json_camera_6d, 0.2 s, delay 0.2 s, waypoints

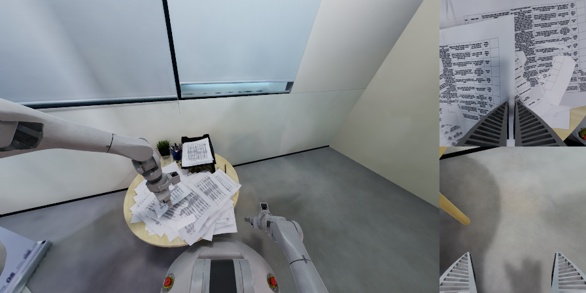R 230 474 802, -2 43 90, 100 3 1, 119. L -277 326 683, 1 79 61, 67 45 -59, 8. Base. Camera 757, 2 -82 -58
{"right": {"position": [0.230, 0.474, 0.802], "rotation": [0.026, -0.902, 0.431, 0.999, 0.033, 0.009], "gripper": 0.119}, "left": {"position": [-0.277, 0.326, 0.683], "rotation": [0.741, -0.414, 0.529, 0.672, 0.446, -0.592], "gripper": 0.008}, "base": [0.000, 0.000, 0.000]}

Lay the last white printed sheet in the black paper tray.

{"right": {"position": [0.231, 0.474, 0.802], "rotation": [0.026, -0.902, 0.431, 0.999, 0.033, 0.009], "gripper": 0.119}, "left": {"position": [-0.278, 0.326, 0.681], "rotation": [0.739, -0.412, 0.534, 0.674, 0.439, -0.594], "gripper": 0.005}, "base": [0.000, 0.000, 0.000]}
